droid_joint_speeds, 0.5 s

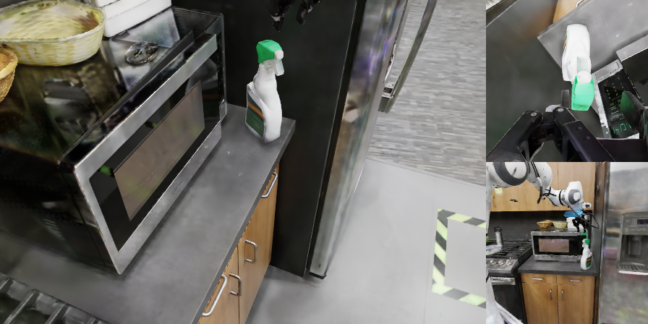R joints -23 15 16 -97 -5 127 3, 695 -102 347, 26 -4 -96, 15 99 0, 56. Camera 187 468 694, 54 -47 -70, -66 -75 0

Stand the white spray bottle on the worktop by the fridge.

done
